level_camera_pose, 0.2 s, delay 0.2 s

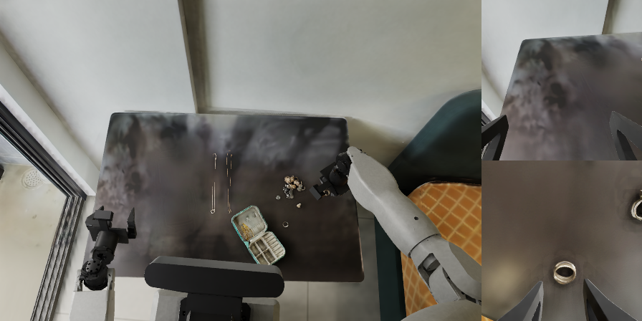R 318 1244 497, -9 99 -5, -57 -1 82, 34. L -353 1116 376, 5 34 94, 100 4 -7, 89. Camera 1276, 1 90 44, 100 -1 0
R579811374491599495443499582034 L412779344505534594600504493089

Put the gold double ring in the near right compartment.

R579814374491599495443499582034
